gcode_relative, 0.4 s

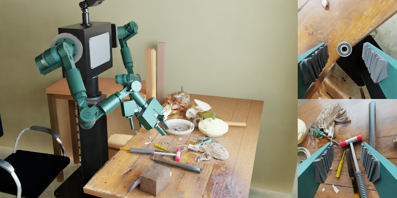R 501 -222 164, 56 24 -80, -8 -94 -33, 40. L 255 0 52, 20 -16 -97, -65 -76 0, 52. Camera 943 -1675 890, -32 88 -34, 94 34 0

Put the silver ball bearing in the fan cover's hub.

T1 G91 G1 X0.0 Y0.0 Z0.0 A0.0 B0.0 C0.0 S40.0
T2 G91 G1 X2.4 Y-0.9 Z-19.5 A0.1 B0.2 C0.0 S50.8
